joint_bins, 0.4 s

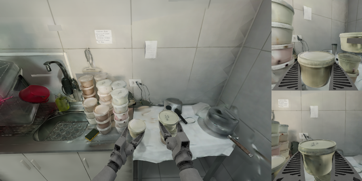R joints -99 -28 -24 -109 10 19 -30, 376 -169 242, 100 4 0, 4 -100 0, 100. L joints 93 0 7 -85 3 -27 -18, 386 32 167, 90 -45 -2, -45 -90 0, 102. Base. Camera -108 27 749, 87 0 -50, 0 -100 -1

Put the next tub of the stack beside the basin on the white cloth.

128 128 128 128 128 128 128 180 102 116 137 177 142 113 144 180 128 128 128
